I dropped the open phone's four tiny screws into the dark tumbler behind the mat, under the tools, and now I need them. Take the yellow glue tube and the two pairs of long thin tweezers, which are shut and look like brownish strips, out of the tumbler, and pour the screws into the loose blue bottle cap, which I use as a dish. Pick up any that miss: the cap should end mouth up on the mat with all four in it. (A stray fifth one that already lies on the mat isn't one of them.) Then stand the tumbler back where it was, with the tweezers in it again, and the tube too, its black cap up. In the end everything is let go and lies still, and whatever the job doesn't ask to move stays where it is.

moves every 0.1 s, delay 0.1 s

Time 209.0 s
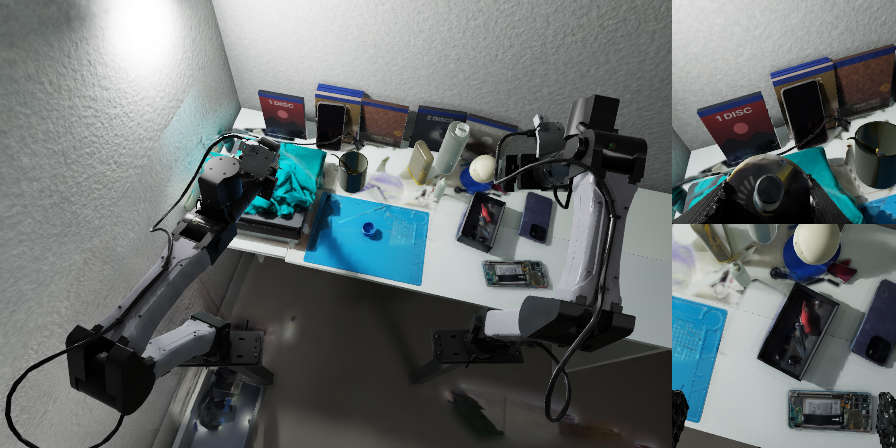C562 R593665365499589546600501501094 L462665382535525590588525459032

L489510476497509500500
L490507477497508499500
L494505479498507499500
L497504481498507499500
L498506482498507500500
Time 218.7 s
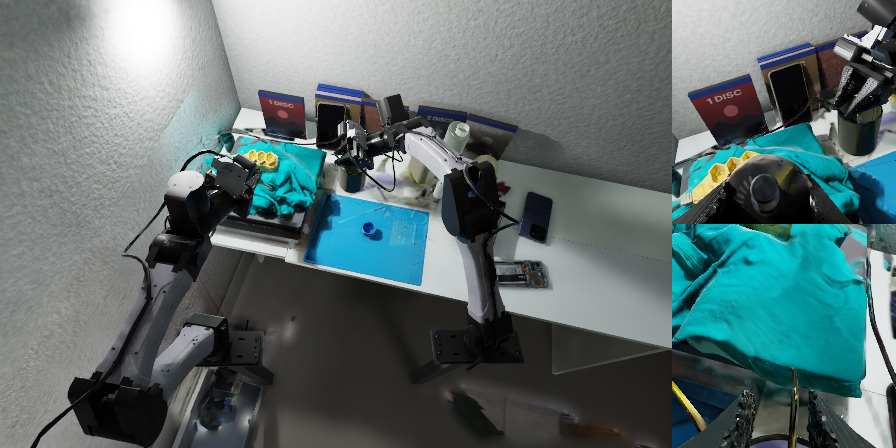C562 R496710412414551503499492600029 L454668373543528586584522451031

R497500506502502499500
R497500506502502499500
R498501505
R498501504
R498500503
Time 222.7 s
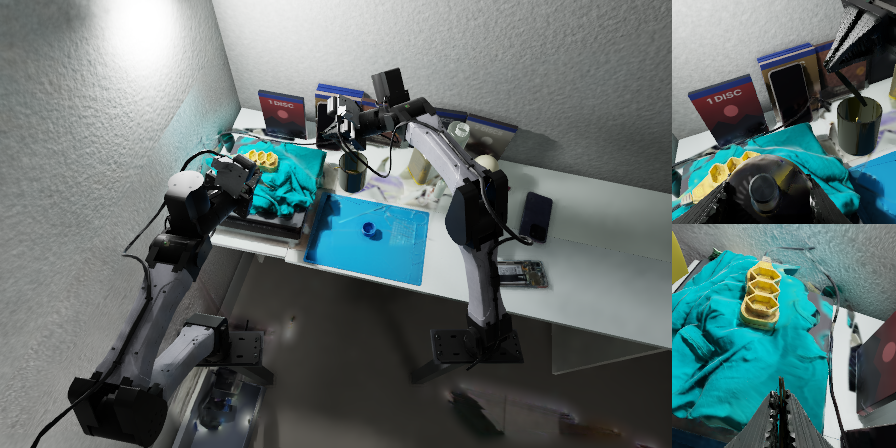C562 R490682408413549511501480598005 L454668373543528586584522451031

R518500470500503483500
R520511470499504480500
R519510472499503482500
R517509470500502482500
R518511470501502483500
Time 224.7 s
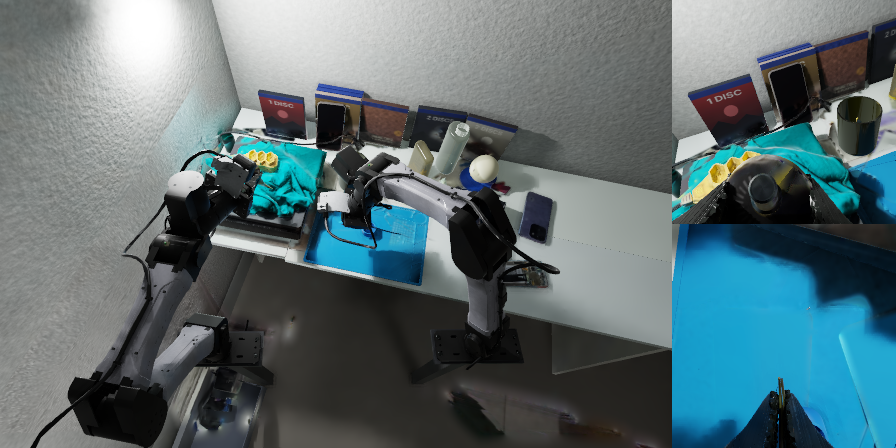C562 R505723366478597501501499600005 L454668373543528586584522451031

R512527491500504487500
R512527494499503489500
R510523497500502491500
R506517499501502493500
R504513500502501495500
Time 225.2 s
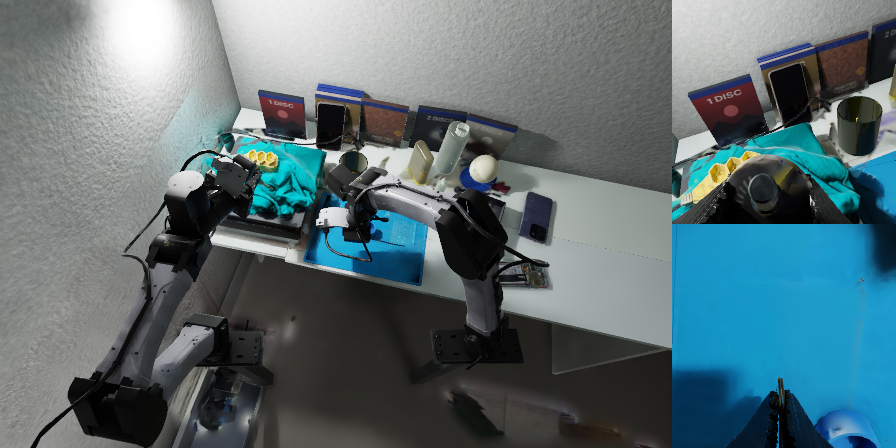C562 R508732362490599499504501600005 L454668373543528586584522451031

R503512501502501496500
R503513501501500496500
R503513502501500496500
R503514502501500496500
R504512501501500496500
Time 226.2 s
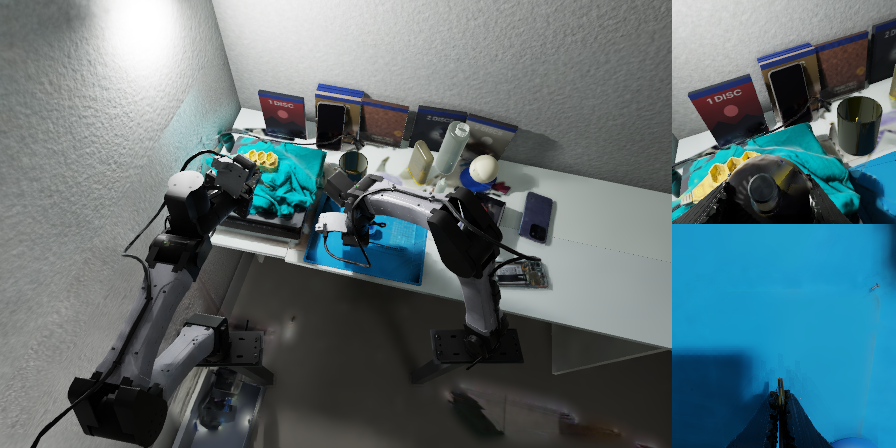C562 R507737362490600500504500600005 L454668373543528586584522451031

R504503500500500496500
R504503500500500497500
R503502499
R502499499
R502499499
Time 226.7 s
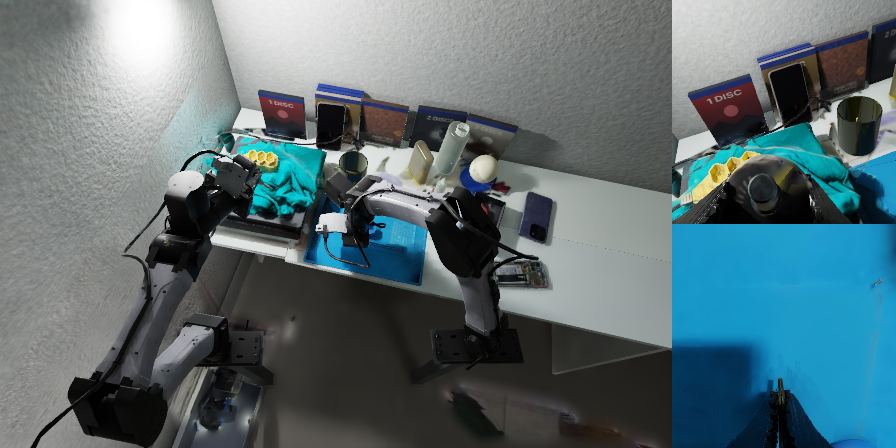C562 R508738362492600501504500600005 L454668373543528586584522451031

R501499499
R501499499
hold
hold
hold
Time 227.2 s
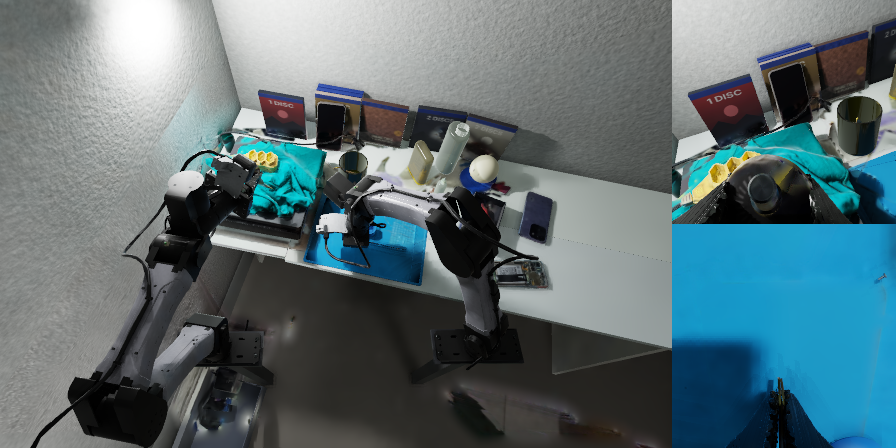C562 R509738362493600500504500600005 L454668373543528586584522451031

hold
R499499501
R499499501
R498499501
R499498501
R499499501
R499499500
hold
R499499500500500500517
R499499500500500500517
R499499500500500500511
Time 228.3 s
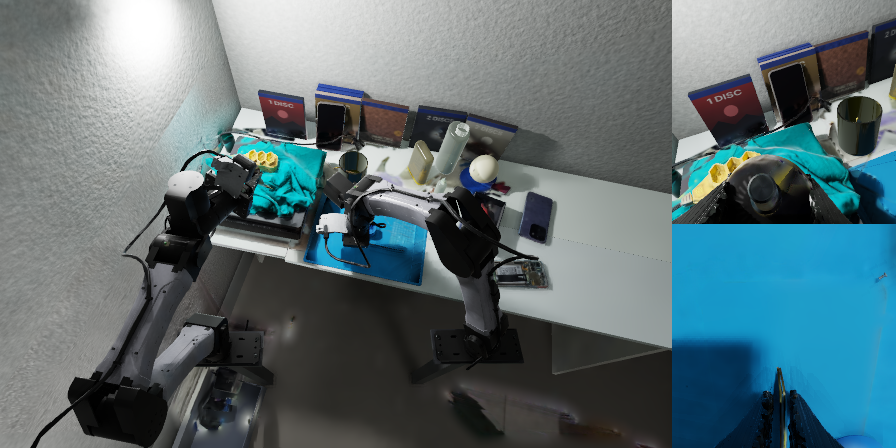C562 R509738362493600500504500600016 L454668373543528586584522451031

hold
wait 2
R501484503503500502500
R501467507507501505500
R500463514512501510500
R498460521518502515500
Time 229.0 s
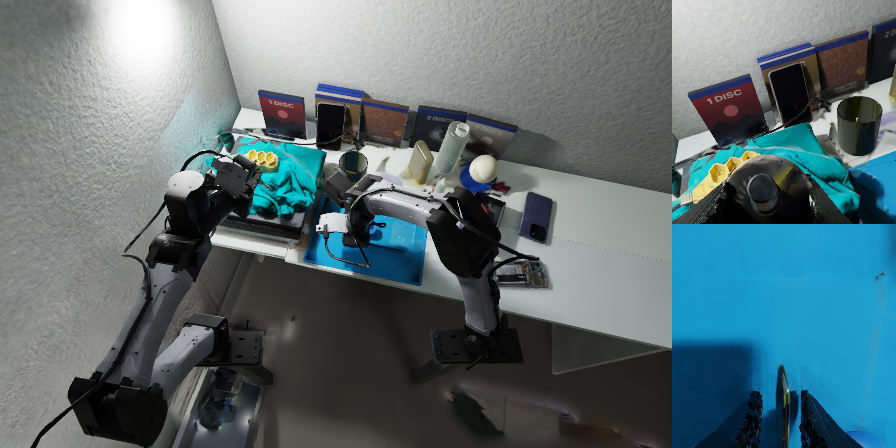C562 R509736362493600501504499600022 L454668373543528586584522451031

R498466525522502518506
R497474528523502518506
R495478534524502519505
R493475539526503521500
R492470540528503522500
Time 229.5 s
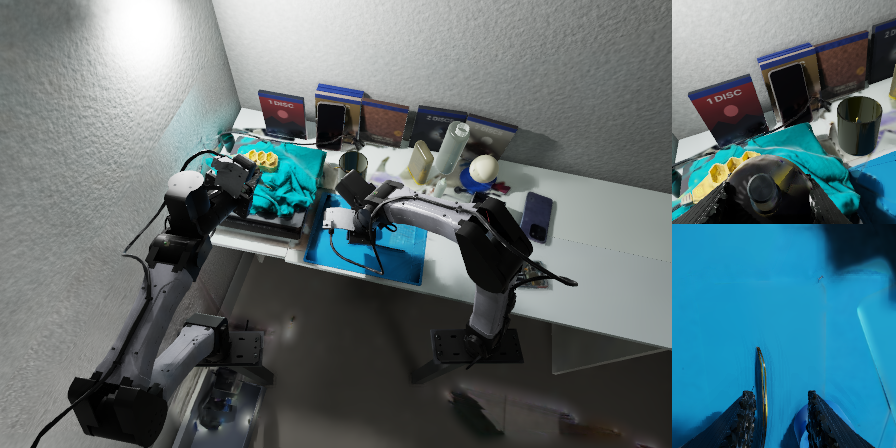C562 R509729366477595520508481598029 L454668373543528586584522451031

R491466541529502523500
R490463541530502523500
R490461542530502523500
R491460542531502523506
R491457542531502524506
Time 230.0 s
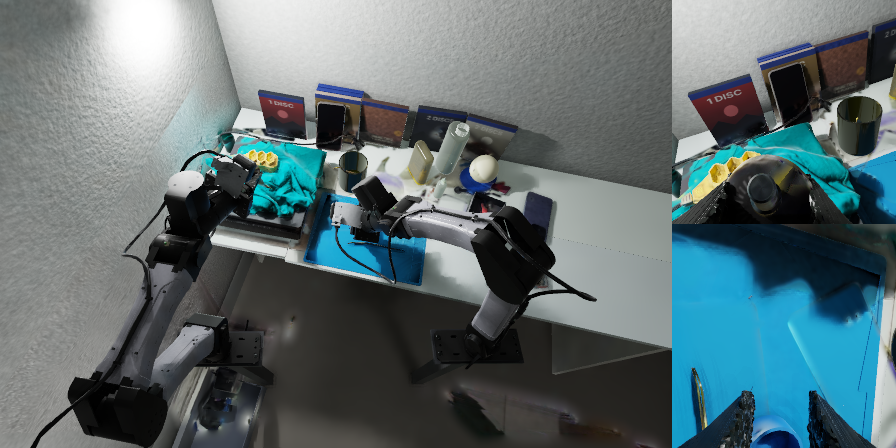C562 R508727373462584540514463592030 L454668373543528586584522451031

R492455541532503524500
R492451541533503525500
R492448540533503525500
R493446539533503525500
R494448538533503525500
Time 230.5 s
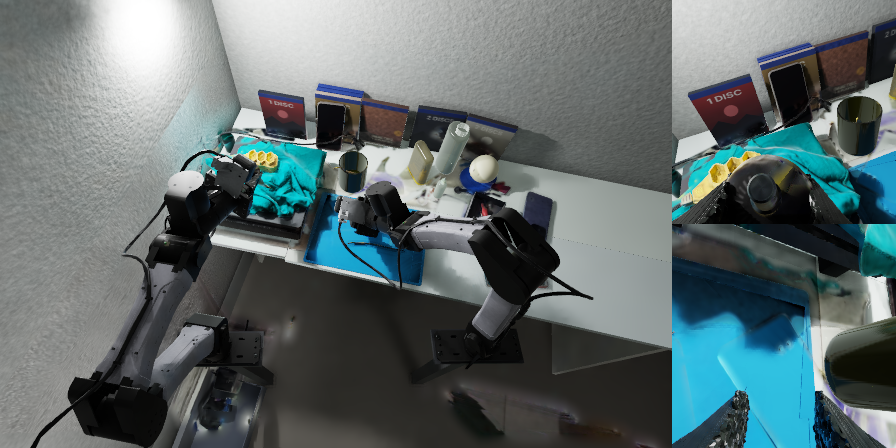C562 R507721383448559562528443577034 L454668373543528586584522451031

R496454536532503524500
R499458533531503523500
R501456531531503523500
R502455523526502519500
R503457514521501514500
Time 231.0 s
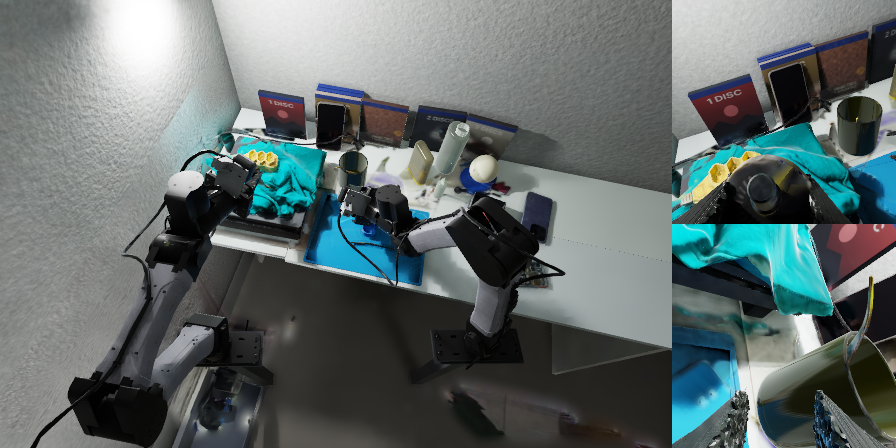C562 R505717394442532575542433561034 L454668373543528586584522451031

R504461507516500510500
R505469504513500508500
R506475503511500506500
R506478503510500505500
R505480503508500505500
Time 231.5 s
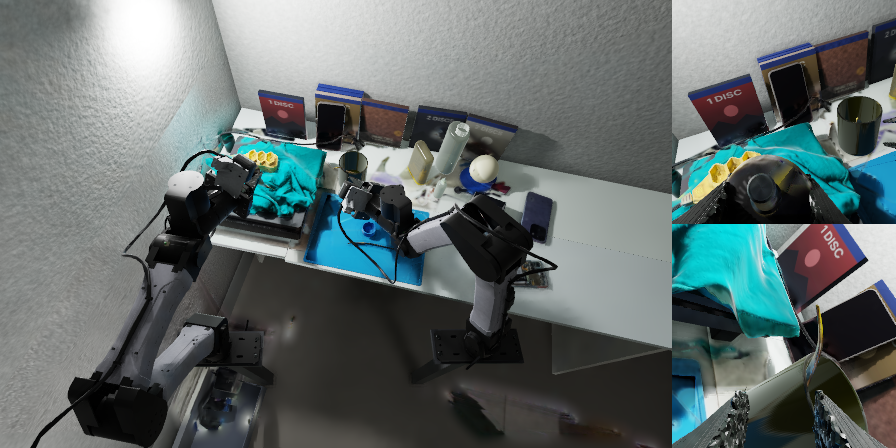C562 R505712395441523577545430556034 L454668373543528586584522451031

R502481502507500505500
R500484501506500504500
R499487500504500503500
R499491500503500502500
R500495500
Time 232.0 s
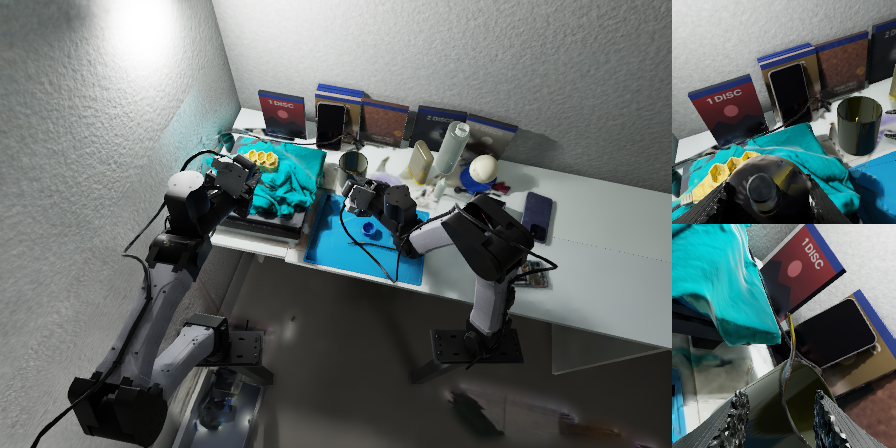C562 R506709396440516578548428551034 L454668373543528586584522451031

R500497500
hold
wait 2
R494500508499500500500
R490499514498500501500
R486499519
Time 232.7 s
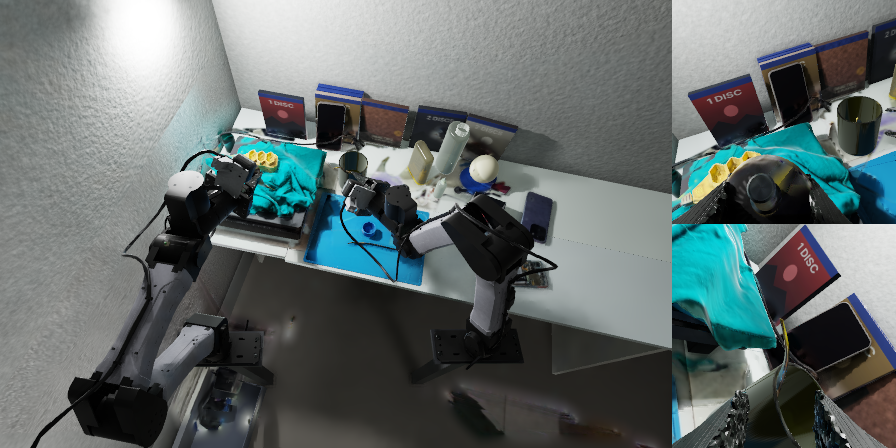C562 R506707396440514579548428550034 L454668373543528586584522451031

R487503519497500500500
R489515517495500498500
R491521514493500497500
R491520514494500497500
R491518513494500498500
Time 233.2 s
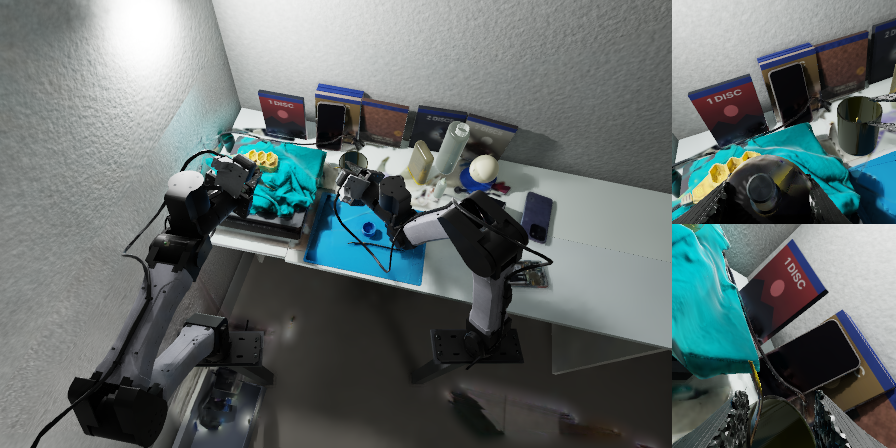C562 R501704402439511579550428549035 L454668373543528586584522451031

R492517512495501498500
R492517512495501498500
R492517512495501498500
R494516510495501498500
R496516508495501498500
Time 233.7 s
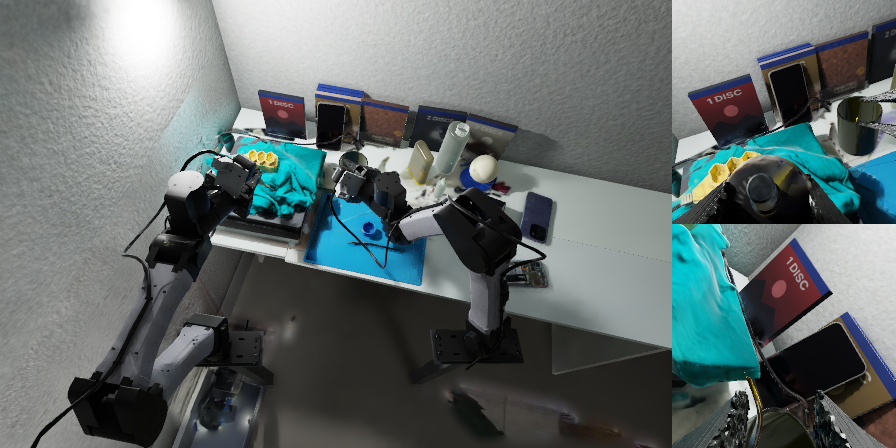C562 R499704404439511579549428549035 L454668373543528586584522451031

R497516506495501498500
R497516506495501498500
R497516506495501499500
R498514505496501499500
R500509503497501499500
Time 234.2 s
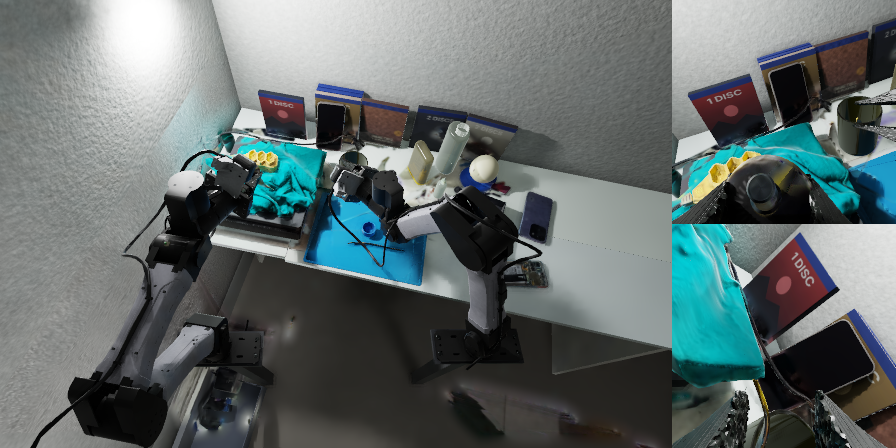C562 R498707405439514578549429550035 L454668373543528586584522451031

R500503502
R501498501
R500498501
hold
hold
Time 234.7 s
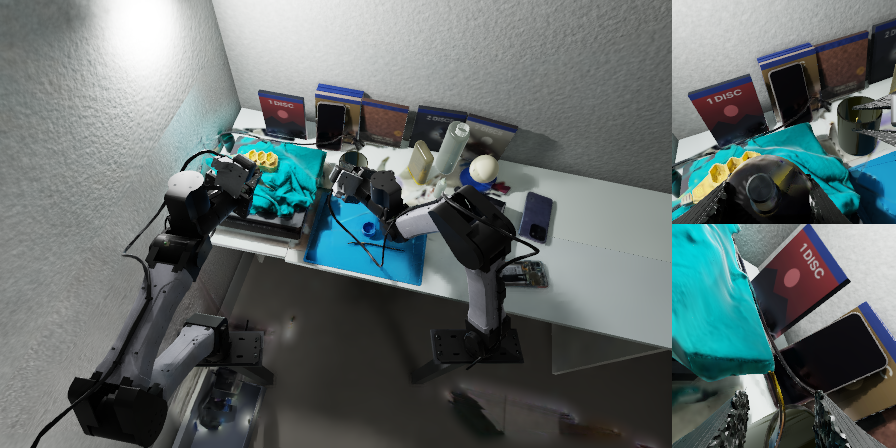C562 R498709406440516578548430552035 L454668373543528586584522451031

R500499500500500501495
R500499500500500501495
R500499500500500500494
R500499500501500500494
R500499500501500500494
R500498500501500500494
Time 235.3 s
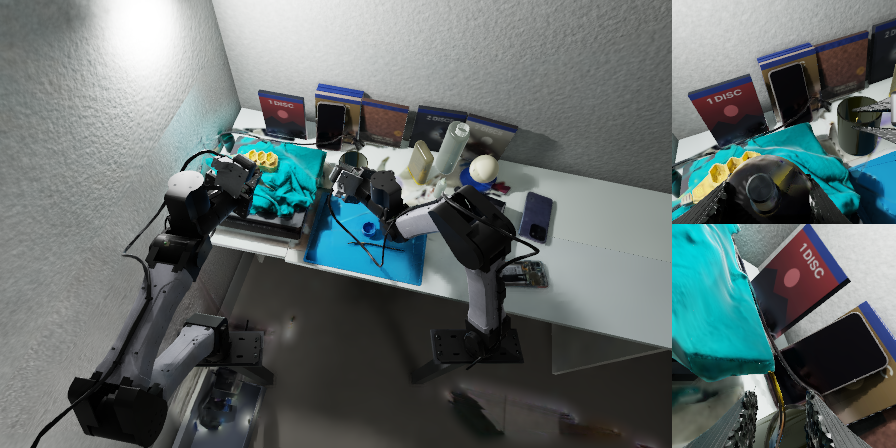C562 R498709406440516578549430552024 L454668373543528586584522451031

R500499500501500500494
R500499500501500500494
R500499500501500500494
R500499500501500500494
R500499500501500500495
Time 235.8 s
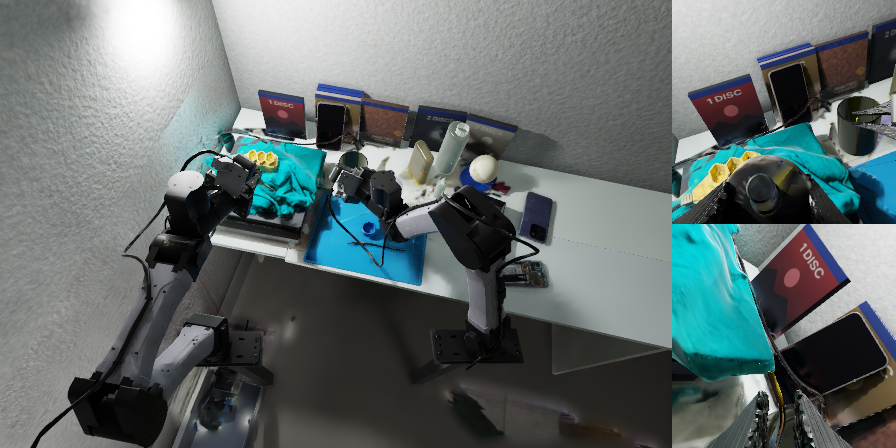C562 R498709406440516578549430552013 L454668373543528586584522451031

R500499500501500500495
R500499500501500500495
R500499500500500500495
R500499500500500500495
hold
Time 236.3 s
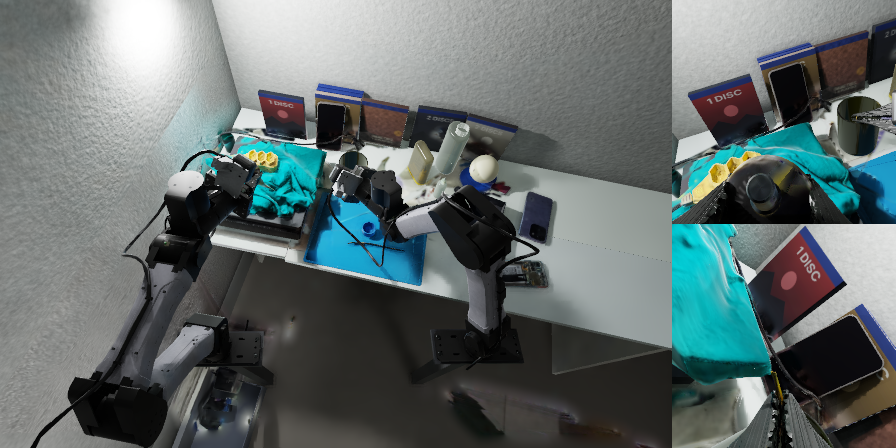C562 R498707406439515578549429551003 L454668373543528586584522451031

R501503500
R501503500
R500503500499500500507
R498490496
R495476493
R492457488
R490438485
R484419480
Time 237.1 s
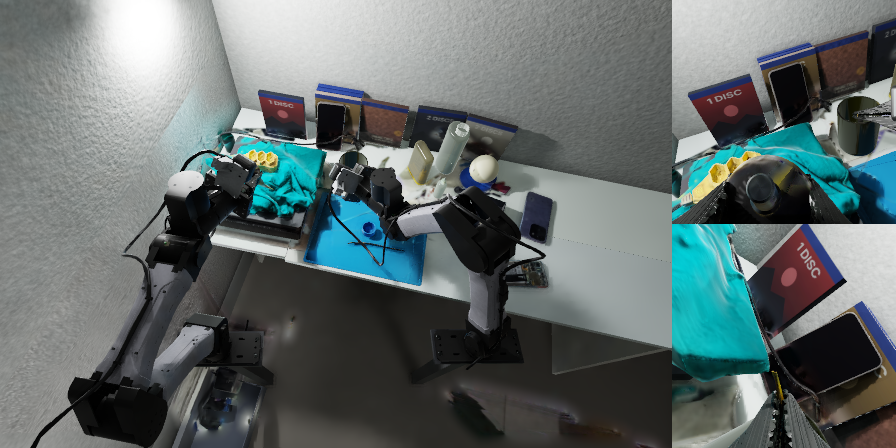C562 R498703405441518578548430552003 L454668373543528586584522451031

R482412478
R489430472496500497500
R498450467491501491500
R507481462485502485500
R513502459481502481500
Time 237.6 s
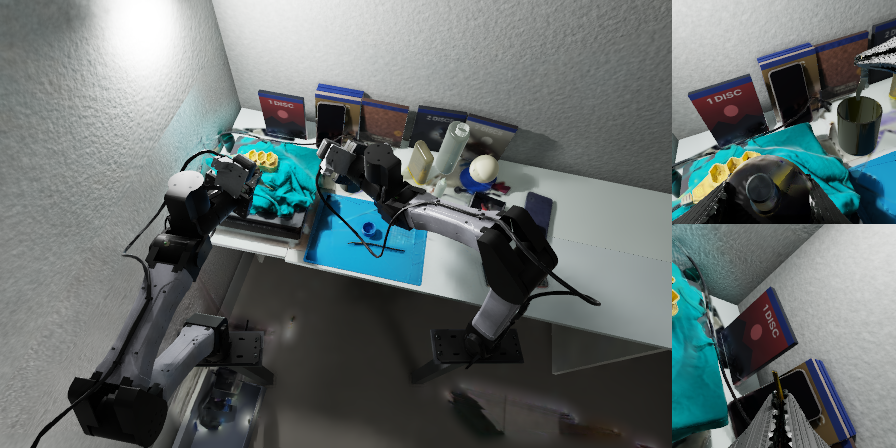C562 R492676398440518578547429552003 L454668373543528586584522451031

R517516458479502478500
R519521458478502478500
R519520459479502478500
R519519460480502479500
R517521462480502480500
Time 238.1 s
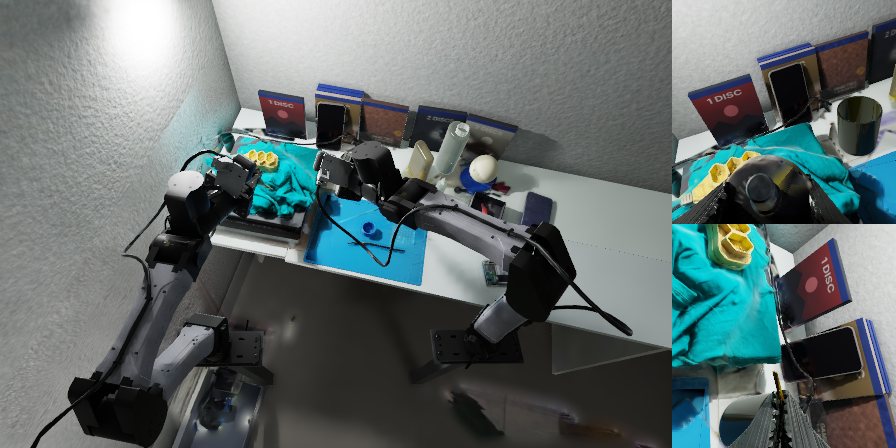C562 R496683384451554569529436571003 L454668373543528586584522451031

R516524463480502480500
R513530466479502480500
R510539469478502478500
R509548470477502477500
R510551470477502476500
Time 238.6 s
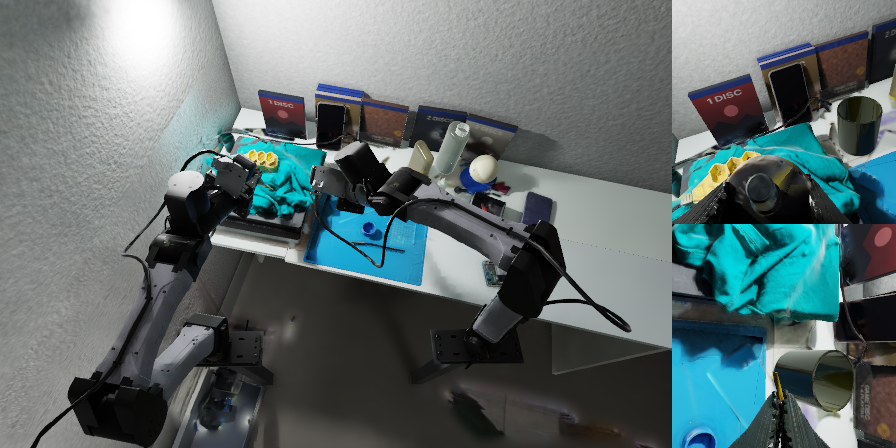C562 R497692375466577553518450585003 L454668373543528586584522451031

R512548469478502477500
R513544469478502478500
R515543468478501478500
R516543467478501477500
R519543465478500477500
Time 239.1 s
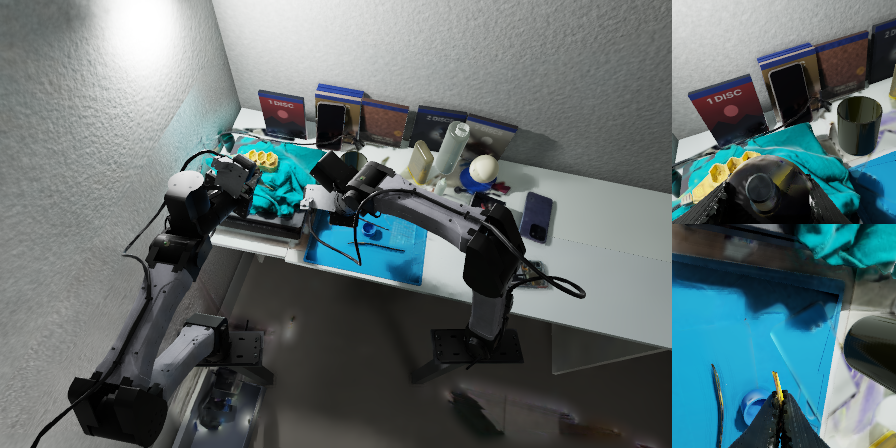C562 R499709369489594533511468594003 L454668373543528586584522451031

R521543463477500477500
R524541461477500477500
R524538462477500477500
R521527467482499482500
R517522471485499486500
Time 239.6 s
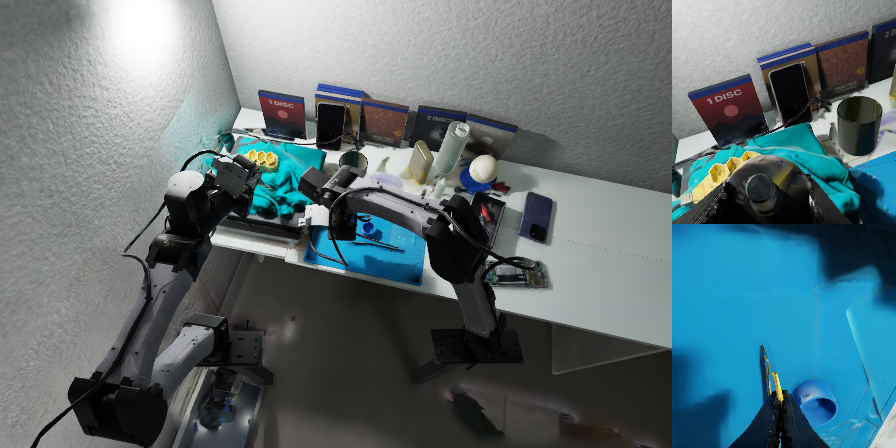C562 R504725362511599512507488599003 L454668373543528586584522451031

R515518474488499489500
R513518476489499490500
R513519477490499490500
R512515477490499491500
R512513478492499492500
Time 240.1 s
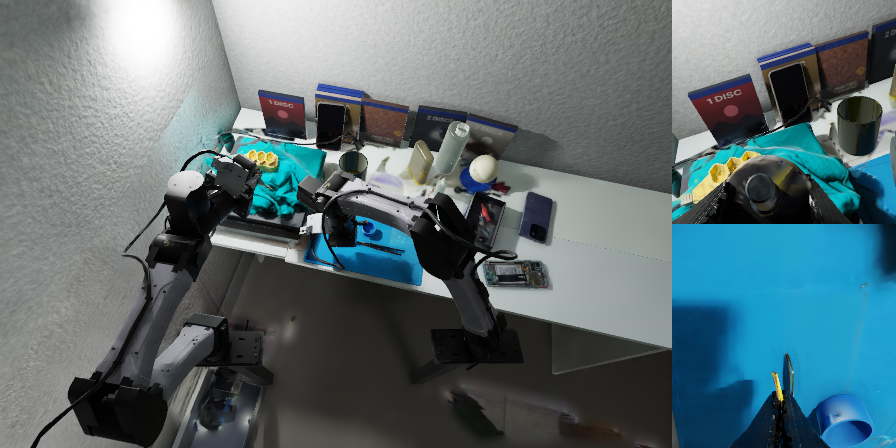C562 R505731360516599506506493600003 L454668373543528586584522451031

R511513479492499493500
R511514480493499494500
R511516480493499494500
R511518481493499494500
R509516482494499494500
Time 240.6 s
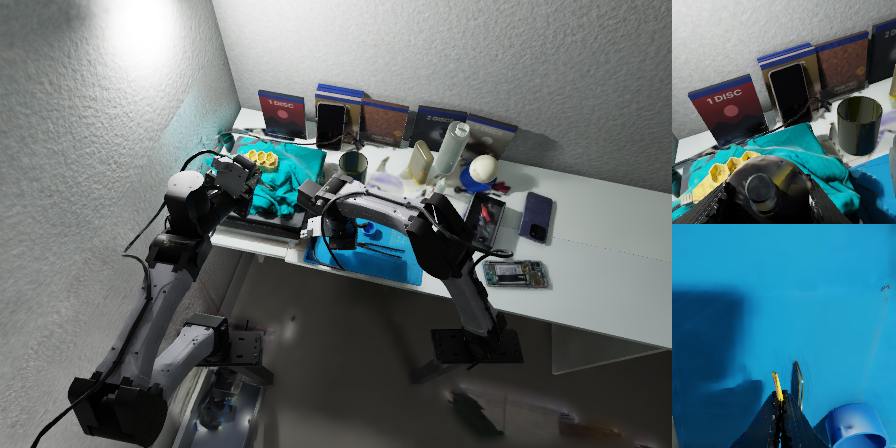C562 R506734359517598505506494600003 L454668373543528586584522451031

R508513482494499495500
R509510482494499495500
R509508482494499495500
R509507482494499494500
R509507482494499494500
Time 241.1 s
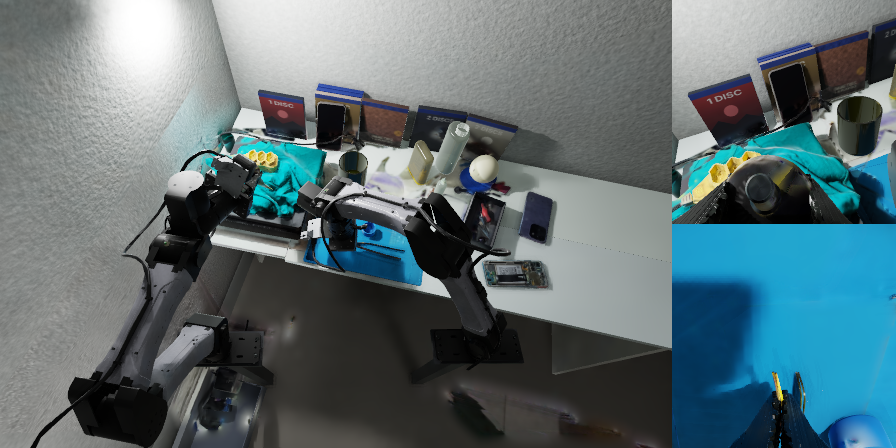C562 R506735359517598505506494600003 L454668373543528586584522451031

R509506484494499495500
R510504487495500495500
R509502492496500496500
R506500496498500497500
R504500498
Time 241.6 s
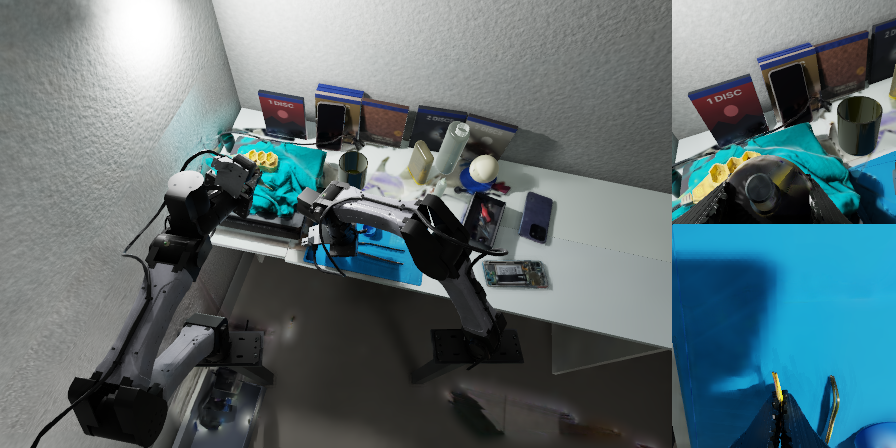C562 R507737355521598500505499600003 L454668373543528586584522451031

R502499499
hold
hold
hold
hold
R499500501500500500519
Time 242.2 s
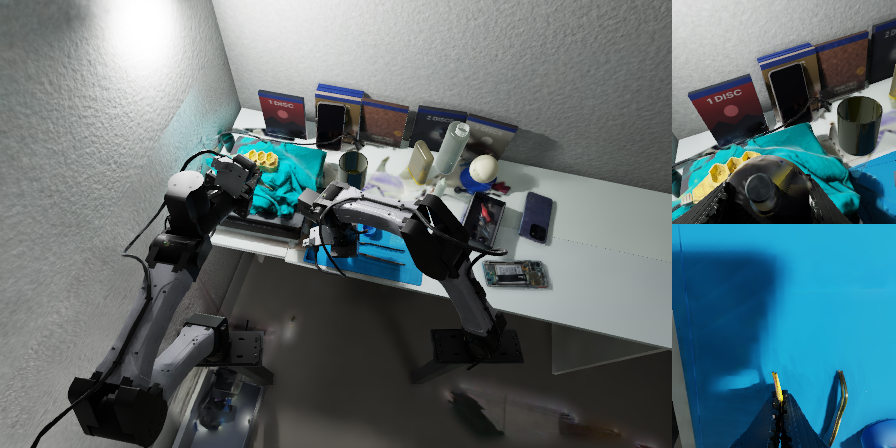C562 R508737355522598499505500600003 L454668373543528586584522451031

R499499501500500500519
R499500501500500500512
hold
R499500502
R498499502
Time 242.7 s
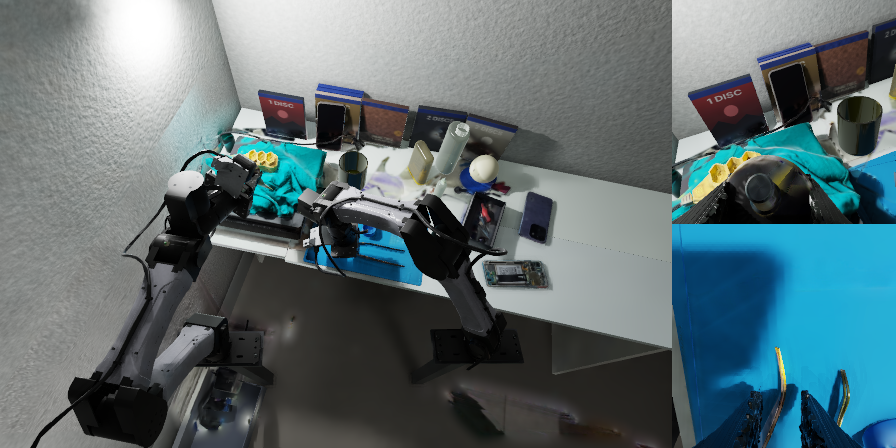C562 R508737355522597499505500600022 L454668373543528586584522451031

R498481506503502505506
R497463510505505508506
R499458518508508514513
R499454524512511521510
R500456530514514525514
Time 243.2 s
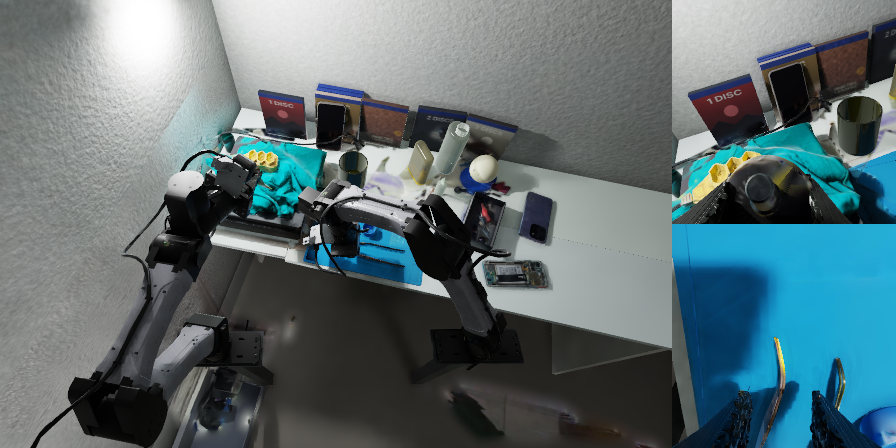C562 R508732356517599501509497600037 L454668373543528586584522451031

R500465534515515527509
R495473536516515528515
R493477536516515528510
R491477538518515529515
R489476540519515531510
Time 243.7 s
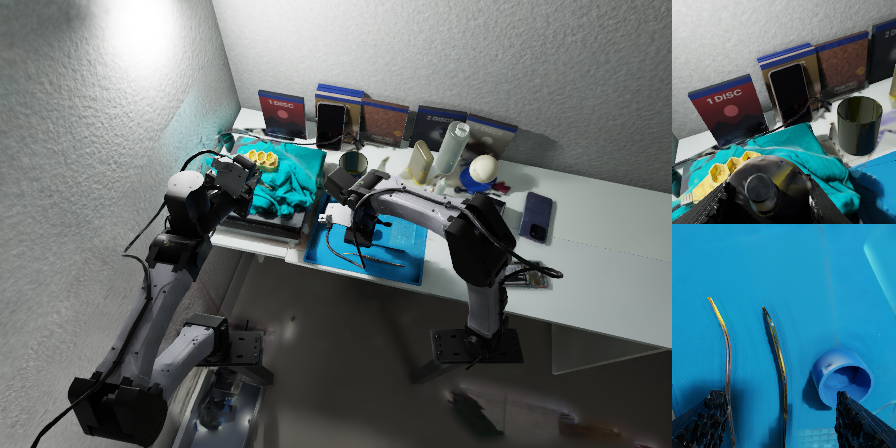C562 R513726362499599511527490596057 L454668373543528586584522451031

R489477541520515531514
R487478544521514532509
R486478545521514532514
R486477546522514533510
R487474547523515533511
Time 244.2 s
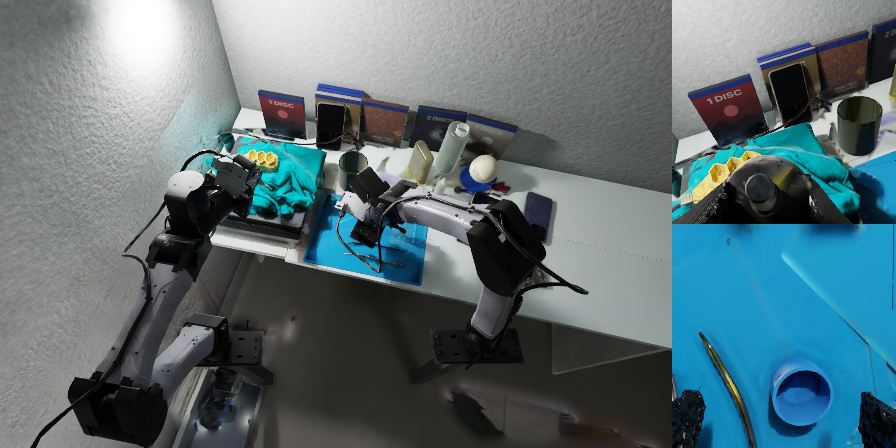C562 R516729370480594526547486587080 L454668373543528586584522451031

R487470548524515534506
R486464550525515534507
R487460551526515534505
R488455551526515534500
R490452550527515534500
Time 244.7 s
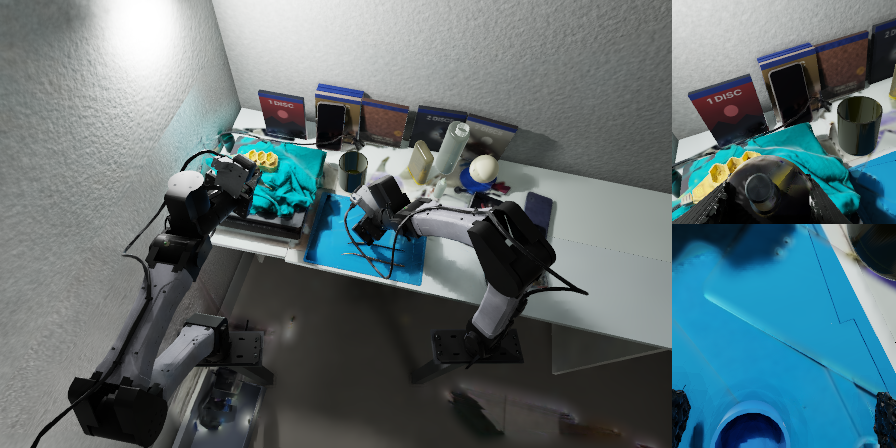C562 R518733379465582545565487574092 L454668373543528586584522451031

R491451547526514533500
R492453543524512530500
R493457538522511526500
R494463530518508520500
R497466526516507518500
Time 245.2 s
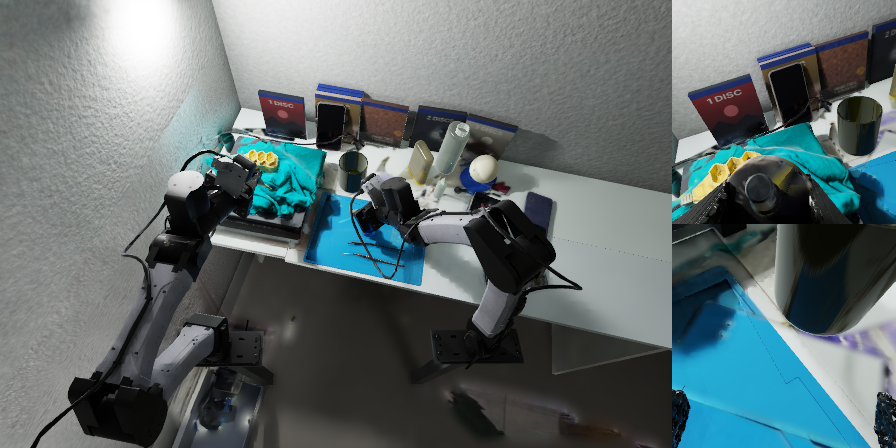C562 R517728390455562565579494561093 L454668373543528586584522451031

R500467525516507516500
R502469525516508516500
R503471524515508516500
R503470524515508516500
R504468522515507514500
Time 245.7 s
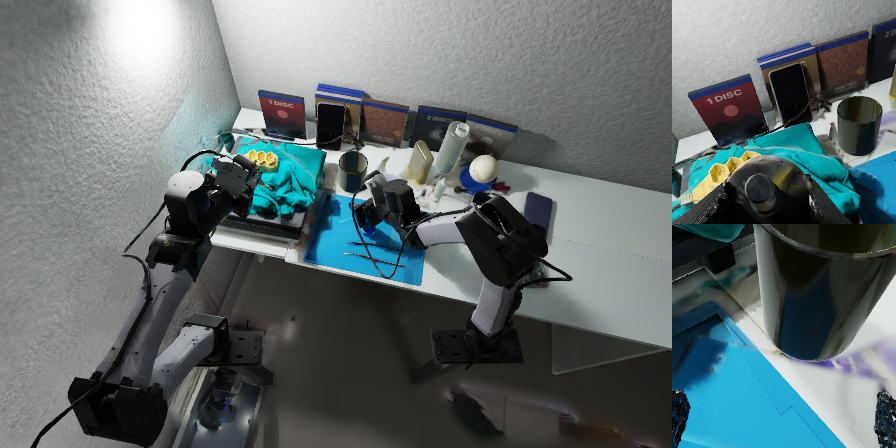C562 R516727394452553570583499556093 L454668373543528586584522451031

R504468519514506511500
R504469516513505509500
R505472515512504508500
R505474514511504507500
R505475513511504506500
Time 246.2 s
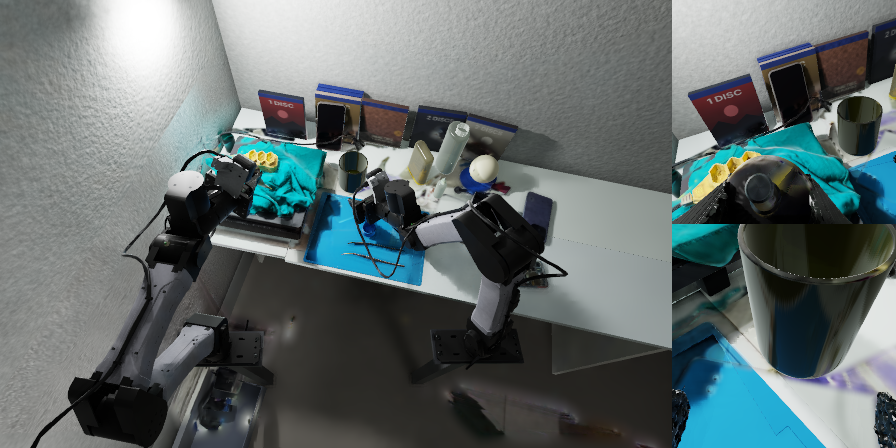C562 R516725395452548573584501555093 L454668373543528586584522451031

R504476512510503506500
R501478509509502505500
R499481507507501505500
R498484505506501504500
R498488503504500503500
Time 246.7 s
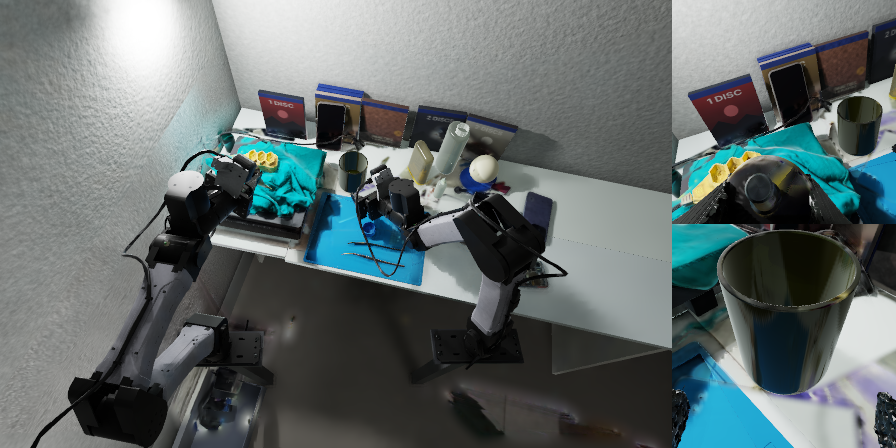C562 R518721398452541578585500552093 L454668373543528586584522451031

R499492502
R499496500
R499498500
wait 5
R493503510
R487508520
R482511529
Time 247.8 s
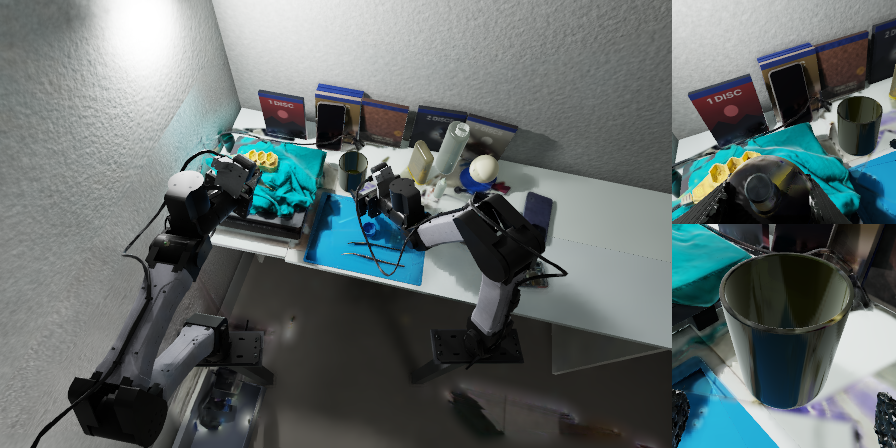C562 R516719400452538579585500552093 L454668373543528586584522451031

R481516529
R485518524
R490514515
R491514513
R492514512498500498500
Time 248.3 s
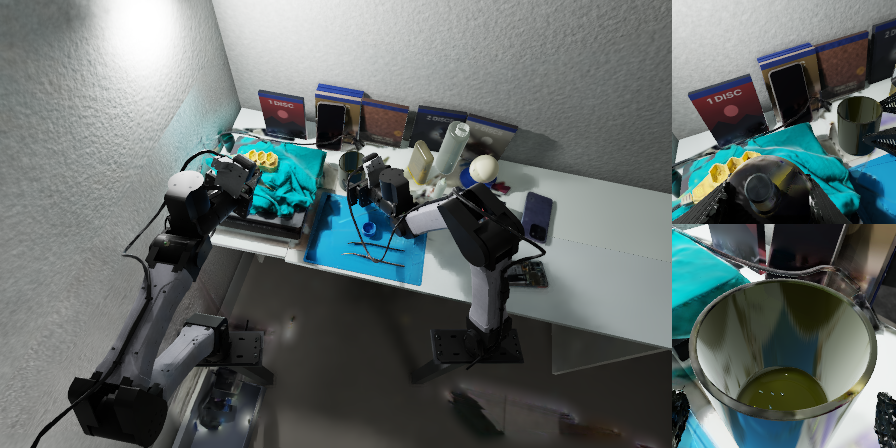C562 R512721409452537580586500552093 L454668373543528586584522451031

R492516513498500498500
R493517511497500497500
R493518509497500497500
R493518509497500497500
R494519509496500497500
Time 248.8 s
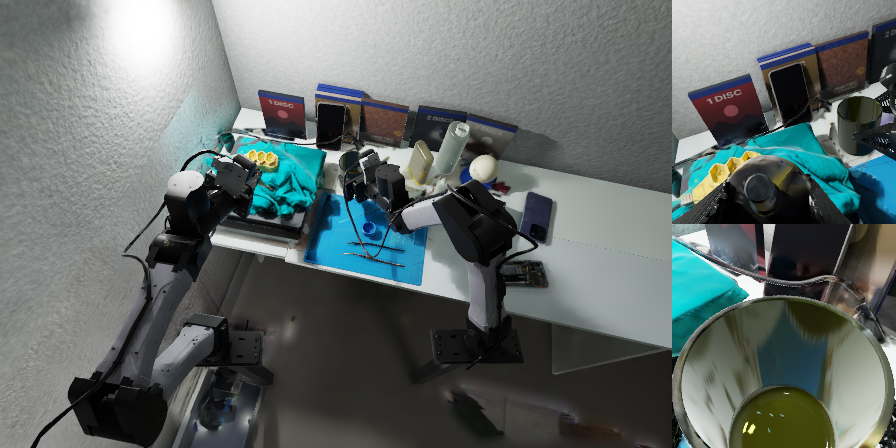C562 R509722412452535580586501552093 L454668373543528586584522451031

R495519508496500497500
R496518505496500497500
R498517503496500497500
R498517502496500497500
R498517502496500497500
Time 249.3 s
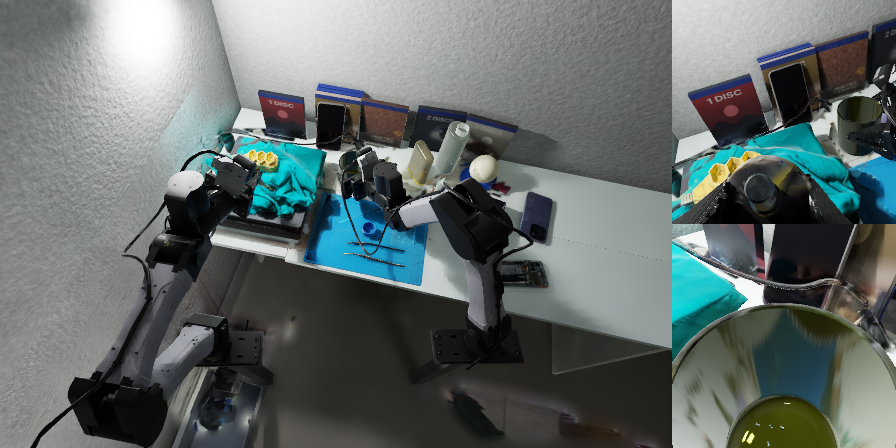C562 R508723414452536580586501552093 L454668373543528586584522451031

R498517502497500497500
R499515501497500497500
R500510500
R500503500
hold
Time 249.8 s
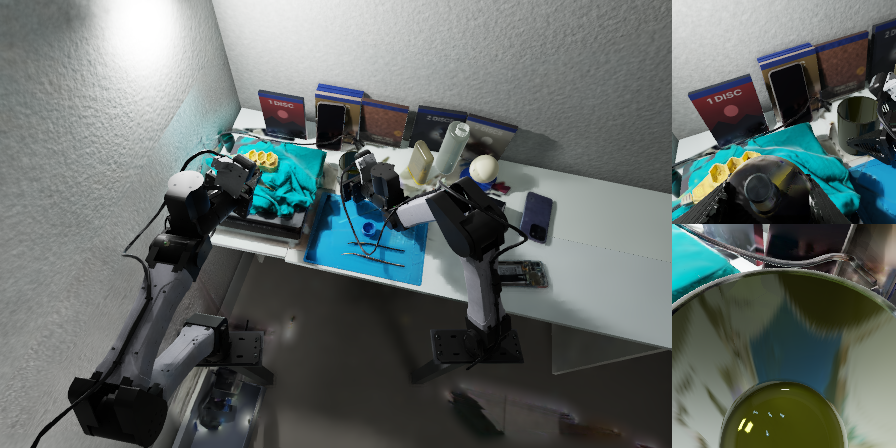C562 R508727414452540579586501552093 L454668373543528586584522451031

hold
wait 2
R499499500501500500494
R499499500501500500494
R499499500500500500488
R499499500500499500488
